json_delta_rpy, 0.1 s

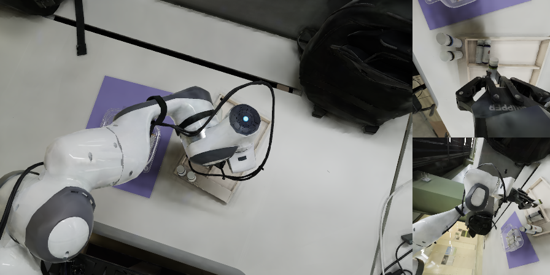R 554 -210 74, -8 7 -99, 97 -22 -10, 22. Camera 353 -221 1334, 18 6 -98, 29 -96 -1

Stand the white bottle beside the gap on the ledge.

{"arm": {"position": {"x": -7.4, "y": -2.0, "z": 1.7}, "rotation": {"roll": 3.9, "pitch": -0.4, "yaw": 0.8}, "grip": 0.00}}
